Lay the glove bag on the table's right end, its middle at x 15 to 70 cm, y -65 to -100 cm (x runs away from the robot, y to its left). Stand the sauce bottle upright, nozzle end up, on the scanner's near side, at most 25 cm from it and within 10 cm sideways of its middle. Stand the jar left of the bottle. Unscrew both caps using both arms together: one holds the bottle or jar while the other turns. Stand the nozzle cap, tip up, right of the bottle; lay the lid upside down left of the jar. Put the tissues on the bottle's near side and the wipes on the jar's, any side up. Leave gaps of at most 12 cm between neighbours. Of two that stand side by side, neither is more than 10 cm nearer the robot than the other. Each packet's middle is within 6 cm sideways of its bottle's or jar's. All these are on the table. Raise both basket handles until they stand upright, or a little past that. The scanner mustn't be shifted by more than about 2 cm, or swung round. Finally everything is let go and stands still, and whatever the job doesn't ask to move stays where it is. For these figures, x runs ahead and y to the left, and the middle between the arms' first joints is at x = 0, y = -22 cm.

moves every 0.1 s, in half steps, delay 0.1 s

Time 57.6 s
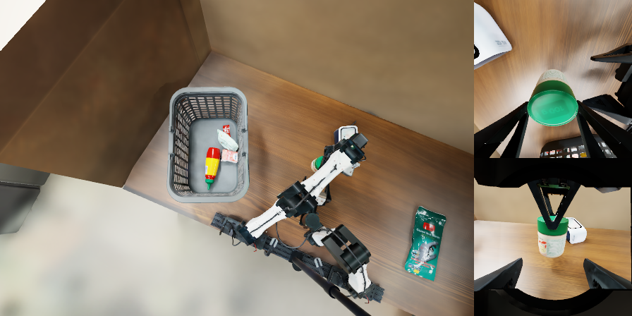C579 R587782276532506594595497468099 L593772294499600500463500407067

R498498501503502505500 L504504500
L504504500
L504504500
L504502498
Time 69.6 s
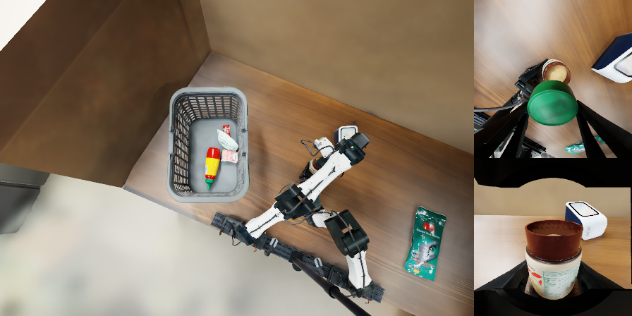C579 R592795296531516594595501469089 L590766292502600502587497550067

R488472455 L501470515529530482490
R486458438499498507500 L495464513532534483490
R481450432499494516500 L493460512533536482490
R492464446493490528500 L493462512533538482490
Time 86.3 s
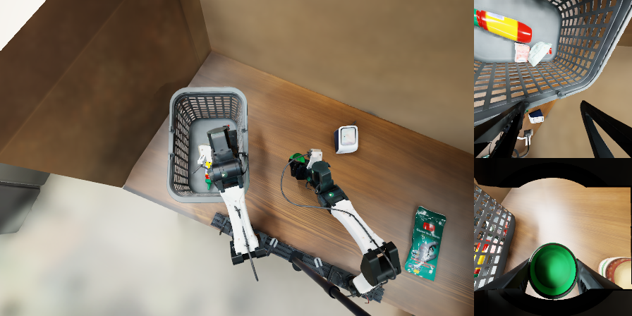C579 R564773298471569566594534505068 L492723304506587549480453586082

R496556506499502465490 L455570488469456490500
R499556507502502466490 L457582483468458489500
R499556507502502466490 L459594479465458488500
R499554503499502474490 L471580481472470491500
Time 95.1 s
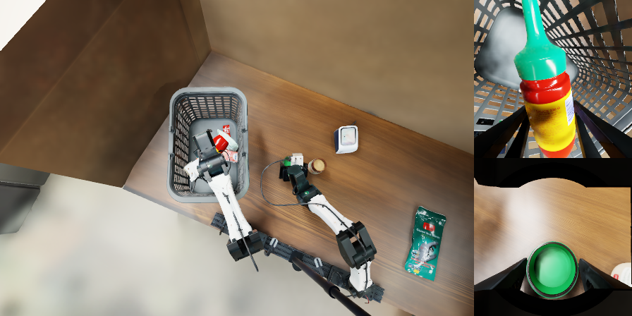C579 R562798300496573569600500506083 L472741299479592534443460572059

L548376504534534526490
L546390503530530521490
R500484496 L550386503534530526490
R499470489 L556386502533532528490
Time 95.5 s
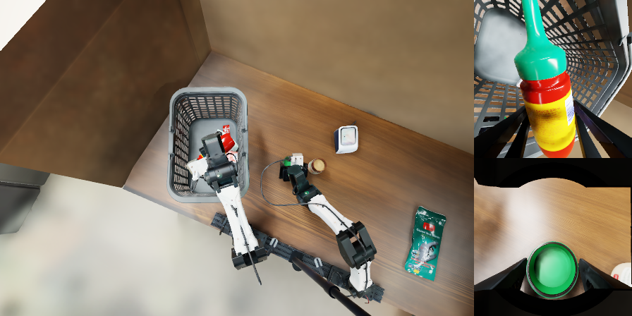C579 R562798300496573569600500506083 L477732299475586545457449575059

R499470489 L549402501529528524490
R499454485 L553408495530530526490
R497438484501502502500 L561406498532532531490
R497436484 L565418492531532528490
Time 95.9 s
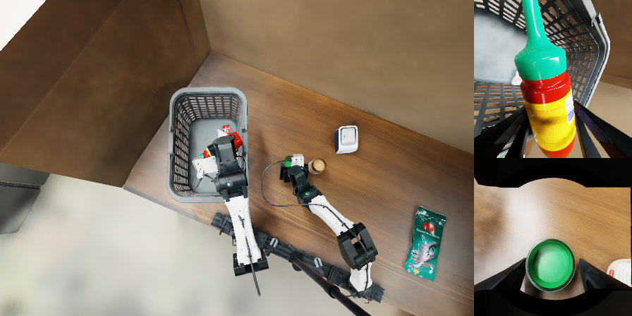C579 R563797297497574567600498506083 L485722301472576558476436573059

R496440491504502505500 L551442482521524521490
R497452493504502505500 L534462484514516516490
R499464489 L530468488513514514490
R498470487 L530466488514514511490
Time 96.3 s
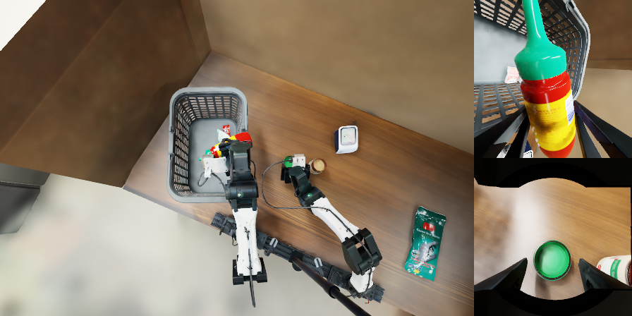C579 R563791297496573568600499507083 L490718301472570565489430571059

R498468487500504504500 L529462486514514511490
R498466490 L529460486516514510490
R498464492502504504500 L527462487515514508490
R497468495 L522466485513510505490
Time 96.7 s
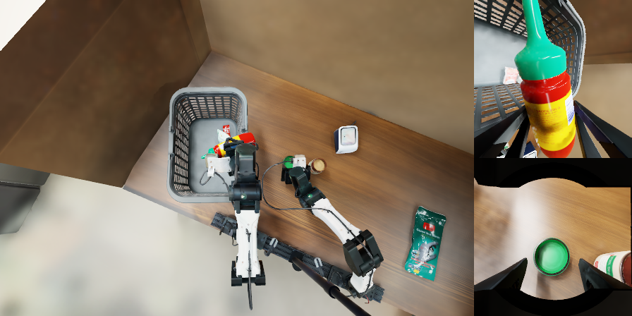C579 R563790296497574567600499506083 L493717301471568568495428569059

R496472495 L516468486512508503490
R496472497 L514470487512508503490
R496472497503502505500 L515470489512508501490
R496472497503502505500 L516468488510508502490
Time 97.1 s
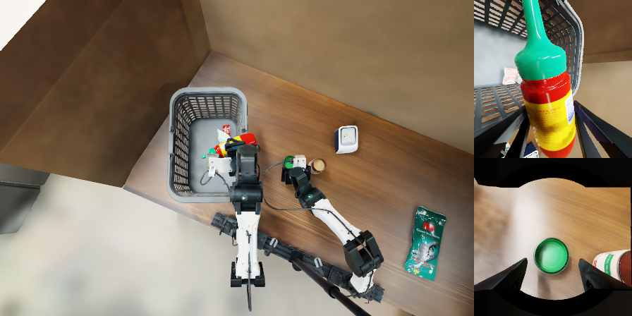C579 R563789295498574567600498505083 L493717300471566569497427569059

R495476498 L513472490509506500490
R496488497 L508480494506504499490
L504486498
R501506497 L504490500
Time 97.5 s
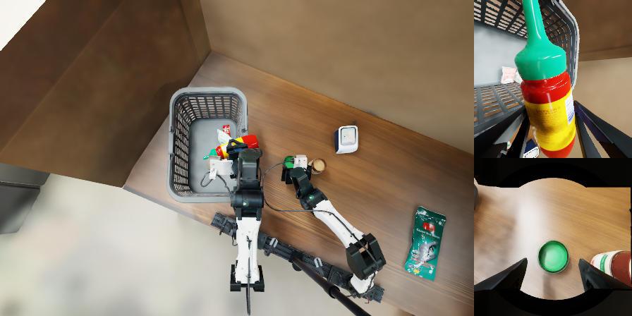C579 R562786295496573569600501505083 L494714299472564572498425566059

R502504499 L503492501
R501504497 L503492501
R502504499 L503492501
L503492501
L501496502
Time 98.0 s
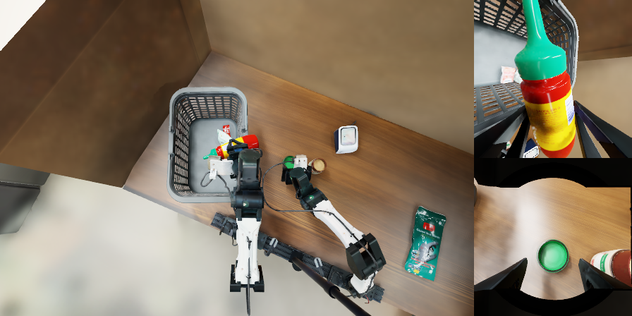C579 R563786295497573568600500505083 L495713299473564572498425566059

hold
hold
hold
hold
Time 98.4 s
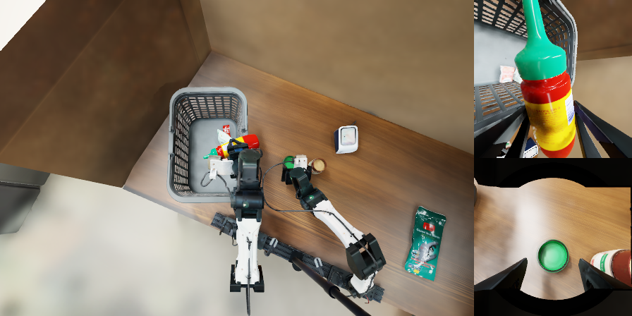C579 R563786295497573568600500505083 L495713299473564573498424566059

R505482491498502501500 L526496499508510512490
R509464482496506502500 L553494499513520523490
R518442476494512507500 L571500495516528530490
R520424477496518511500 L568520490513526536490
R529424482497520512500 L565534493512522539490
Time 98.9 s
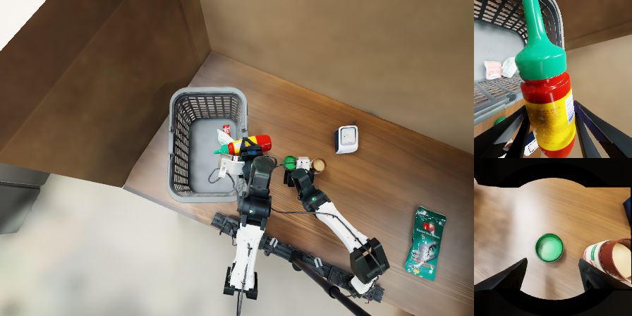C579 R566781290500578563600500501083 L508709300482550584517417553059

R534428488498522514500 L565542496512520539490
R526446499502518513500 L536538496506510532490
R533448504502518513500 L533540495506508532490
R542450500499520512500 L542540496511512532490
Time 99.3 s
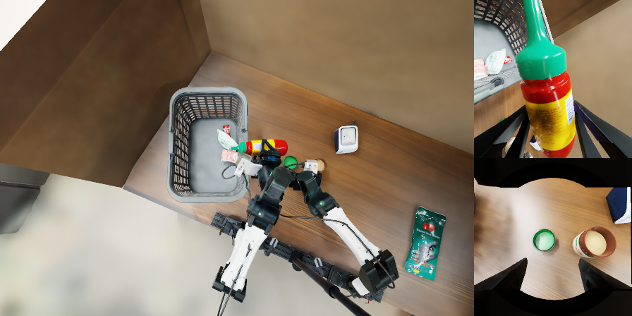C579 R570774285502580560600503493083 L520711300488540591535416542059

R538454502499518512500 L539540495507512530490
R538448506502518513500 L543546493506512532490
R542450504500518513500 L551546496511512532490
R538452506501516511500 L547546496508512531490
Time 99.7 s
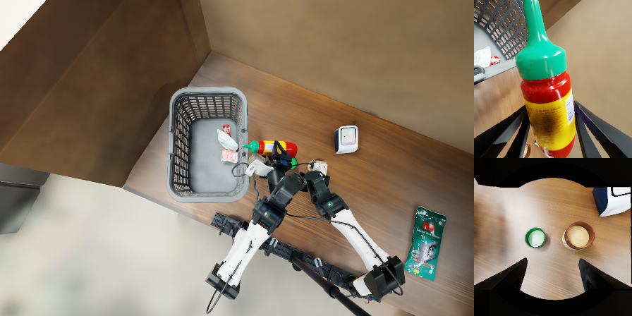C579 R578771282505584555599505484083 L531713300496530595548417528059

R541448507502516513500 L546554494507512534490
R543446506502516513500 L553554495508512536490
R540448510502514513500 L552556493507512534490
R541446512503516512500 L555564494505514539490
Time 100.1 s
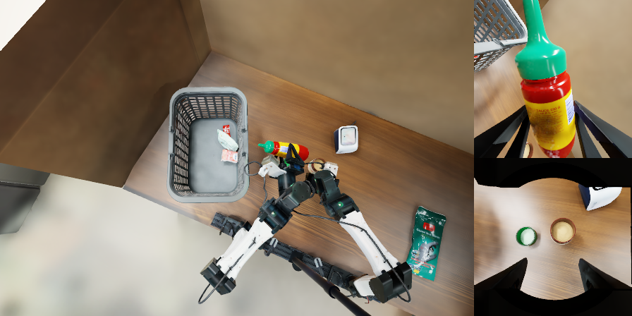C579 R586767279507586550597507476083 L542716299504521598558420514059

R542448509502516513500 L557570495506514541490
R539450508503514512500 L555566494505514539490
R542448509503516512500 L557572491506514541490
R545448505503516512500 L561572489509516542490
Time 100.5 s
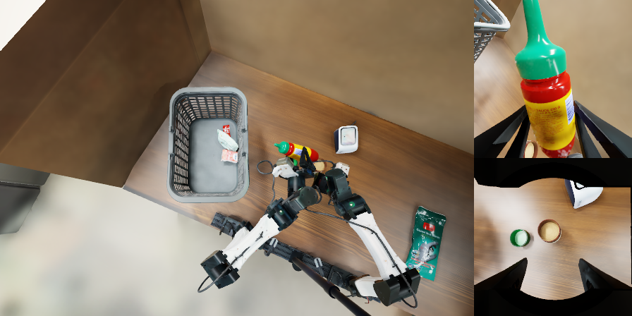C579 R593763277507588546595508469083 L553720298512513598568427501059

R542450509503514512500 L554570488505514539490
R544450508503514512500 L556576487505516544490
R547450506501516511500 L559572485509516542490
R541452507502514510500 L553568486510516540490
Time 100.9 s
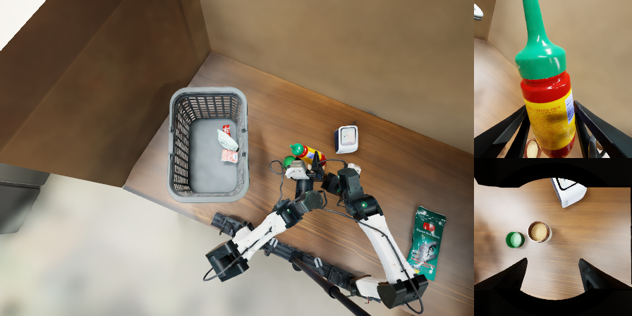C579 R601760275508591541592510461083 L565724296521506598576436488059

R544450508504516509500 L555574485509516542490
R546450503502516510500 L560574483512520543490
R542454504502514510500 L556570482510520540490
R543452506504514509500 L559576481509522542490
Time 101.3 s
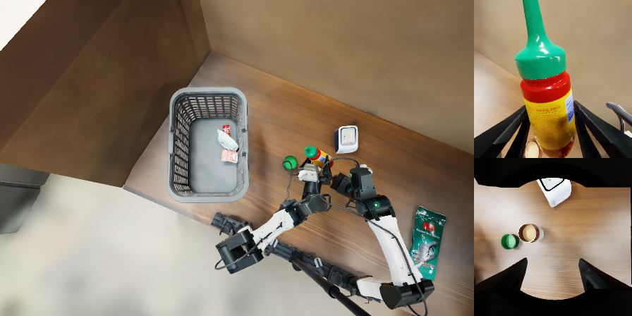C579 R609756272508592537588511453083 L575730295528501596583449476059

R546452505502514510500 L568574479513524541490
R542454504504514509500 L563570479511522537490
R546452505504514509500 L567576477513524541490
R547452500502514510500 L567572477516526539490
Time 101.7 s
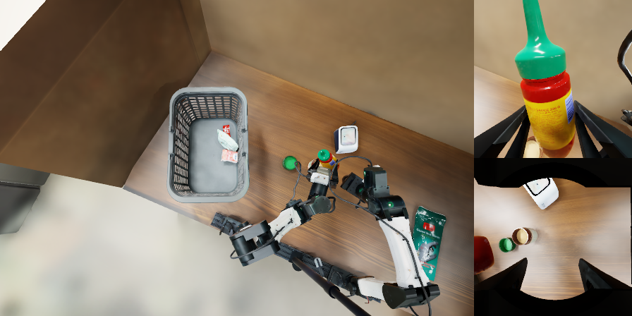C579 R616753270508594533584512447083 L586735293537498593585462465059

R544456504504514509500 L562566477514526535490
R546456503503514507500 L566568476515526537490
R547456500502514508500 L572562475518528533490
R546458503503514507500 L569554476516526530490
